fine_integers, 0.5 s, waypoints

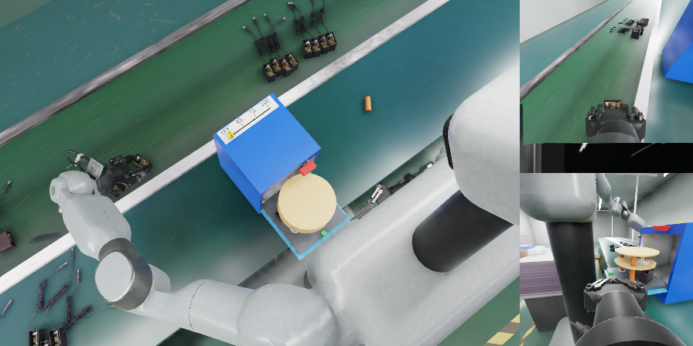R 101 -86 125, 12 96 -24, 99 -13 0, 0. L 608 294 28, 24 -60 -76, -93 -37 0, 50. Camera 89 247 1242, 22 -18 -96, -58 -81 1
10061,-8636,12532,-14913,-13126,-11676,0,60763,29398,2814,21805,-14816,8032,4954

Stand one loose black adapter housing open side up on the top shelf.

10060,-8658,12518,-14901,-13121,-11678,0,60022,29305,6119,21937,-14671,7985,3834
